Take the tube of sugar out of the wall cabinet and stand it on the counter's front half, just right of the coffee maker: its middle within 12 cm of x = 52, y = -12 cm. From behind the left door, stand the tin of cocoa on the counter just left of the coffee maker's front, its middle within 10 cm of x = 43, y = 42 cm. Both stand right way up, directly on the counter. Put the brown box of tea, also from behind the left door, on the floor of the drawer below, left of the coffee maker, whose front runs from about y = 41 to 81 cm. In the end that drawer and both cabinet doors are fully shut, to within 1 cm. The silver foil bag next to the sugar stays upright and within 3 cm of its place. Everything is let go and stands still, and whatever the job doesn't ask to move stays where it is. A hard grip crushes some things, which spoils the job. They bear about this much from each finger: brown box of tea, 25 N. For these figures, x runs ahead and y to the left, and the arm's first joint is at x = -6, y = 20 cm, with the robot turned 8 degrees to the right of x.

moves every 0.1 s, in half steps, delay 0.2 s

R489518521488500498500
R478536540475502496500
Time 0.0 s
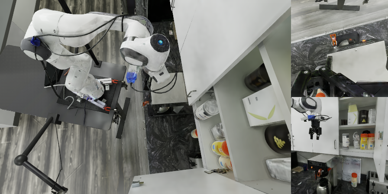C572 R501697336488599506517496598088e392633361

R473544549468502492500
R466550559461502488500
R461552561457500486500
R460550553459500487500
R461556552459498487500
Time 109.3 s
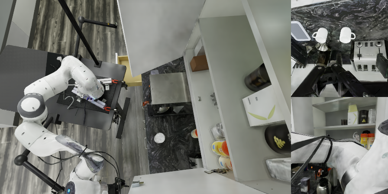C572 R476747186562575479517513598052e360690291

R581440523505486462460
R545468513504492475467
R514486503503496486476
R503492499502498492485
R500490500500498496494
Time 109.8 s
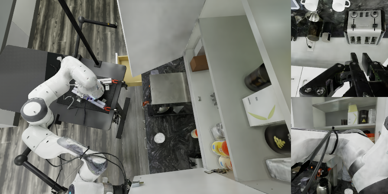C572 R491737189577562485512509599003e362697288

R499488502
R498490504
R496496503
R495500504
R495504504
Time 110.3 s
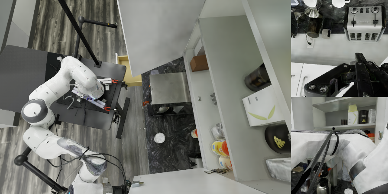C572 R491735189579560485512509599000e362699287

R497504505
R497504505
R499504506
R499502506
R498502504
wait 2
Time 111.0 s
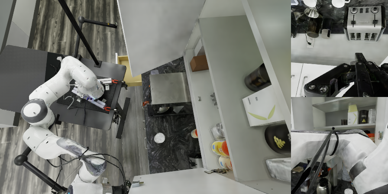C572 R491736189578560486511509599000e362699287

hold
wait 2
R502500526
R504500552
R502500572496496503500
R499498577494494506500
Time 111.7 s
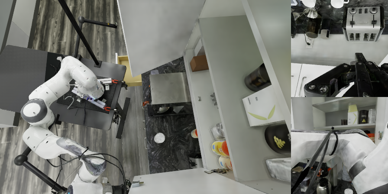C572 R491736193579560488509508599000e360699289

R497498573487484511500
R497500569477474517500
R494502565470466522500
R490506561466462525500
R488506560464462524500
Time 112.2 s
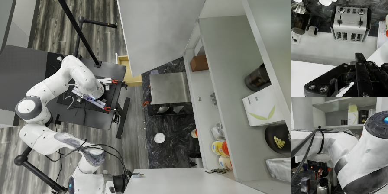C572 R492735206578562494495516599000e355697291

R488508560463462523500
R490508565462462520500
R492510569460462519500
R496510575457462516500
R498510579457464513500
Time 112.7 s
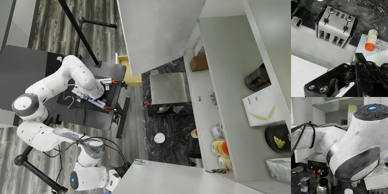C572 R492735219572569500468534588000e352695294

R503510583457466508500
R507508588456468506500
R507506567465478502500
R516504568467482498500
R522502569467482494500
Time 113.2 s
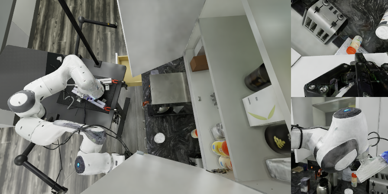C572 R494735236569572500446552566000e347694298

R526502573467482494500
R534500580469486490500
R538500582472488489500
R541500584473492488500
R531506565480496491500
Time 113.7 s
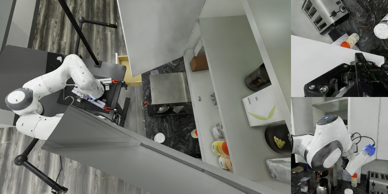C572 R499735249572569496442564550000e345694300

R535508562484502491500
R540508560486506492500
R548508567487508491500
R542510557489508494500
R551510557494510494500
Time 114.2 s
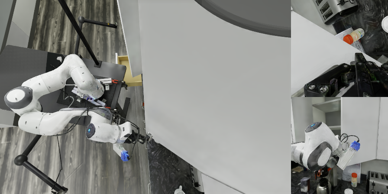C572 R505734263577563491444573539000e346690300

R558508556494512494500
R566506563494514494500
R556508553496512495500
R561506551498514495500
R566500547501520494500
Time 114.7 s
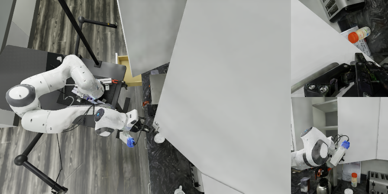C572 R516735277578561483448577537000e355681298

R575498550501524494500
R566496538501520494500
R574494540504524493500
R579494538507528492500
R587494540508534493500
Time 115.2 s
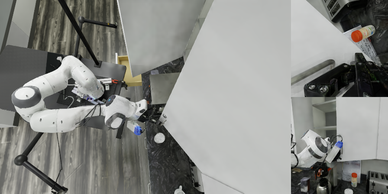C572 R526736286575560474453577542000e367678293

R573492533508526493500
R579490534509530491500
R582492529512536491500
R580494525510536490500
R591492529512542491500
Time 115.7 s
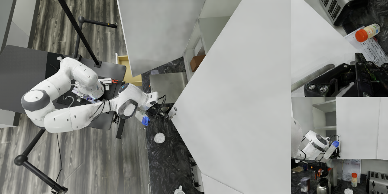C572 R538736293570562463462575554000e382678289

R598492528513546489500
R581490519510538490500
R582492517513540489500
R579498509513544489500
R562502499512538491500
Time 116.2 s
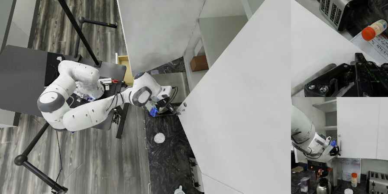C572 R551735299562562452478572566000e401677288

R564502503510538490500
R563498502511538488500
R559498500511538488500
R548496499507528490500
R544496499506526489500
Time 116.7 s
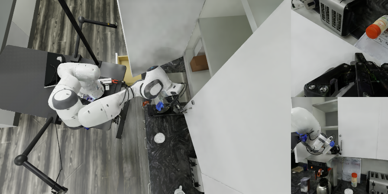C572 R560736300554564445494568573000e414677290

R537496495503524490500
R533496493503524490500
R534496496503522490500
R533494497503522490500
R533494497503522490500
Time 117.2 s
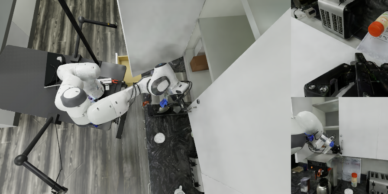C572 R565736301550564442504566575000e422677293

R532494499503520490500
R526494498500516491500
R521494495499512493500
R514494494499510493500
R513494493498508495500
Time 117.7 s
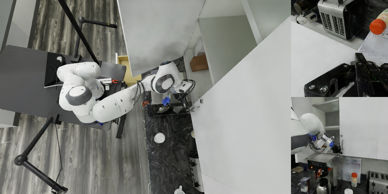C572 R568736302547564439511564576000e427678295

R510494494498508495500
R511494497498508495500
R510494499498506495500
R507492499
R504494500
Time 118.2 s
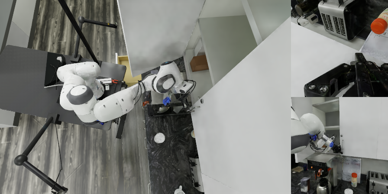C572 R569736301546564438514563576000e428677296

hold
hold
R500504500
R500506500
R501504503
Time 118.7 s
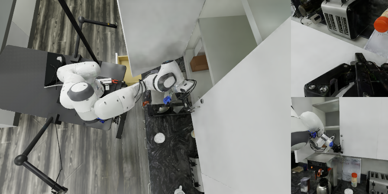C572 R569735301546562436516564575000e429675297

R501504503
R503502504
hold
hold
hold
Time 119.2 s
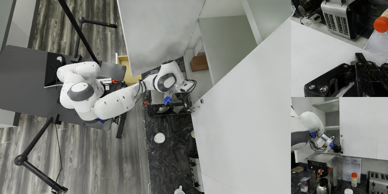C572 R569735301546562437516564575000e429675297

hold
R472492501
R443480501503496499500
R434476501
R438470519512486495500
R450470539518476492500
R464472558526468489500
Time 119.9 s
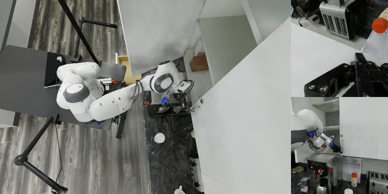C572 R564733301548564440515561578000e422674295

R473476567531462489500
R482478575533460489500
R488480577535458489500
R492478582540460490514
R492476587540460490505
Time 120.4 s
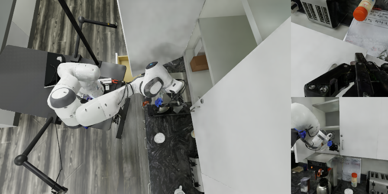C572 R560729313565569467501542591001e409678289

R494470592541460491507
R493468596541460492500
R495466602541462492512
R496462605538464493509
R496468587529470493507
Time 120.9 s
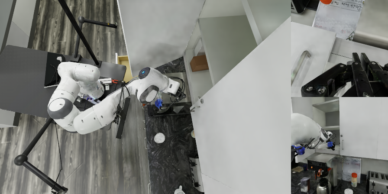C572 R560725327572570497485520597010e405687284

R497468589525474495515
R500466593525476495516
R501462603524478497514
R500470580517482498505e523514499
R503468579511486497523e527496505
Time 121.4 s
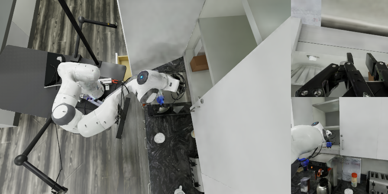C572 R560720343573566520472502596033e407695282

R506466578507492495523
R506464581506496497521
R505468571503498499512
R507470563498504499535
R509472550494508499532
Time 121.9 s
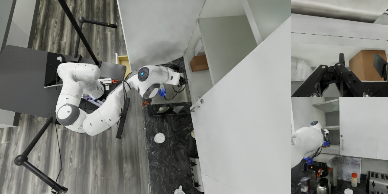C572 R561714357573562530467494594056e412695283

R510474540489512499530
R511476531488512498521
R511480522487512500512
R512484516487512500500
R511486508487512500500
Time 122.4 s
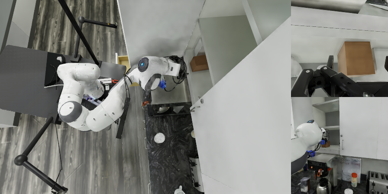C572 R561710366574561529469493595088e417691285

R511488508487512500500
R510488507487512500500
R510488507488512501500
R510490503488510501500
R508492498488508501500
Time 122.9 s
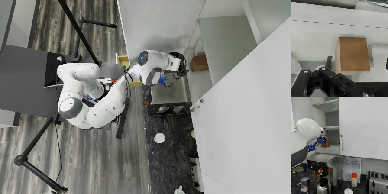C572 R562709370575562526472495596088e419687287

R508494493489508499500
R507496490491508500500
R507496492491506500500
R507496492491506500500
R505496496491506500500
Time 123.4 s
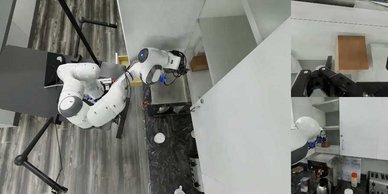C572 R562708370575562524473496596088e420685288

R504496497494504499500
hold
hold
hold
hold
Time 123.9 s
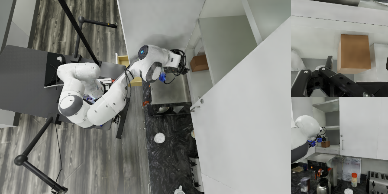C572 R563708370576562519475500597088e421684289

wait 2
R525510509
R551518519
R573520526
R584520529
R566512524
R560506519
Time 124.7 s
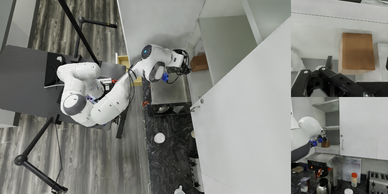C572 R570710372576563519476500597088e426685291

R554504513
R550506509
R539508507
R535508507
R530508507
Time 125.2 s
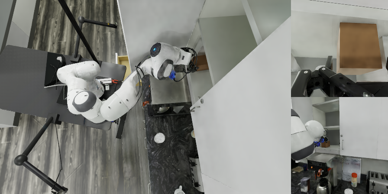C572 R579710375576562519477499597088e435686295

R528508506
R528510506
R528510506
R528510506
R526510507497494501500
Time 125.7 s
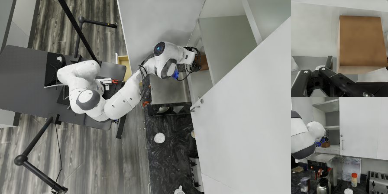C572 R583710376576562519477498597088e439686297

R519510506497494501500
R514510503497494501500
R508512502497494501500
R506512501497494501500
R504512502497494501500
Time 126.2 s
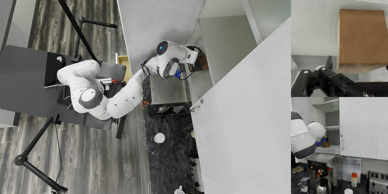C572 R586709376576562519478498597088e441687298

R505512503497494501500
R504512505497494501500
R503506506
R501502507
R499498506
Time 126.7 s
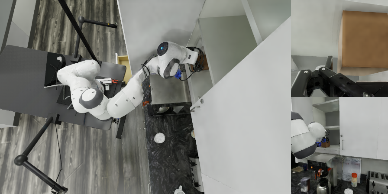C572 R586711376576563518476501597088e441687299

R498498504
hold
hold
hold
R498500499502500501474
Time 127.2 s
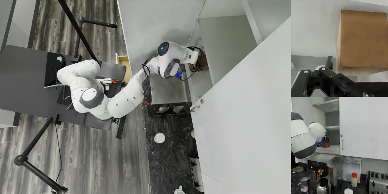C572 R586711376575563519475500597088e441687299

R498500499502500501474
R499500497500500500476
R499500497500500500486
R498500499500500500494
hold
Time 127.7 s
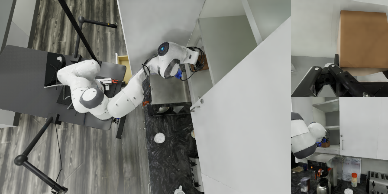C572 R586711376575563520475499597062e441687299

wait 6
R492494498
R488486496
R488486496
R489486499
R491488500
R494490503
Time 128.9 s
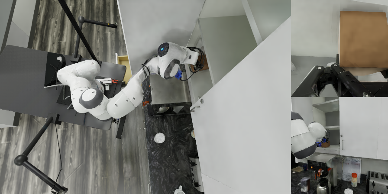C572 R586710376575563520475499597062e441687298

R494490503
R494490503
R495492502
R496494498
R497498496
hold
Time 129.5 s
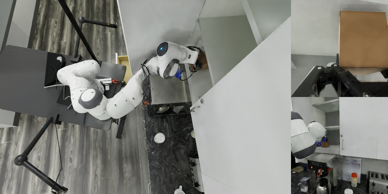C572 R585709376575562521474499597062e440686298

hold
hold
hold
hold
hold
